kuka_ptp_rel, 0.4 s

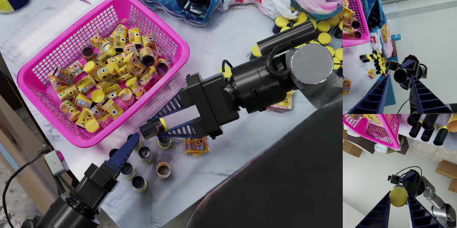R joints 0 -22 -4 -113 -88 72 -9, 329 -69 216, 36 85 -38, -87 16 -47, 31. L joints -11 31 -27 -87 137 50 123, 337 -18 215, 32 -94 9, -17 3 98, 45. Camera 143 43 899, 26 -20 -94, -61 -79 0

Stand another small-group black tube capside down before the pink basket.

R: PTP_REL {A1 0.02, A2 -0.02, A3 0.03, A4 -0.01, A5 -0.06, A6 -0.03, A7 -0.01}
R: GRIP(18.6)
L: PTP_REL {A1 -0.22, A2 -2.63, A3 -2.74, A4 -1.68, A5 -2.23, A6 -4.11, A7 -0.22}
L: GRIP(45.4)
